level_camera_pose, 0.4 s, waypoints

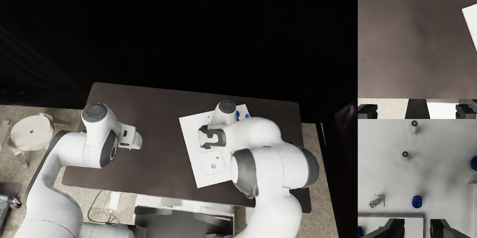R 206 1135 472, 0 100 0, 97 0 23, 26. L -223 879 315, 0 100 1, 99 0 -10, 78. Camera 1189, 1 90 44, 100 -1 0
R552784368500600500597500523026 L444720329500600501599500490078

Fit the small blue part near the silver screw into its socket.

R551788371500600500597500524027
